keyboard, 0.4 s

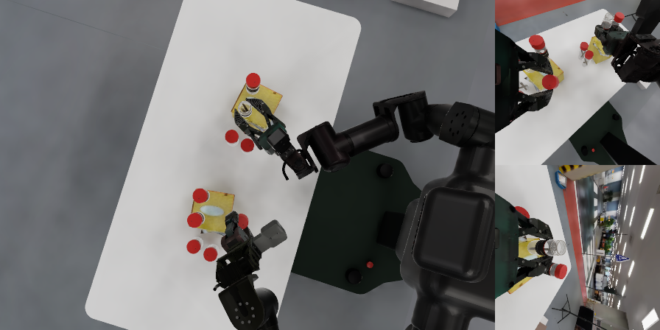R -13 1205 253, -63 29 72, 74 -7 67, 39. L -17 1188 -82, 1 93 36, 58 29 -76, 41. Camera 1372, 0 100 7, 100 0 0

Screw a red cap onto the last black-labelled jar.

R> d13 r1 s31 i8 q7 l3 x16 L> d32 r29 w6 i11 q1 l1 x5
